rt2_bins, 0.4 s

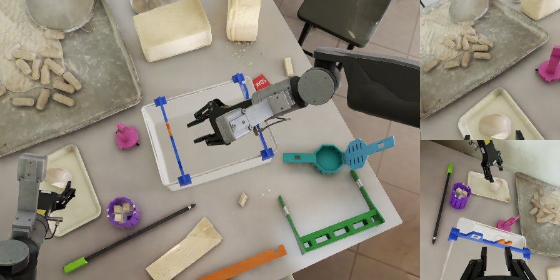R 457 -59 193, 20 79 -58, 93 4 38, 26. L 500 273 80, 68 -15 -72, -43 -88 -22, 70. Camera 181 27 968, 30 -12 -94, -38 -93 0

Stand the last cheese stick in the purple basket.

0 138 97 127 98 121 154 156 128 128 128 128 128 128 0
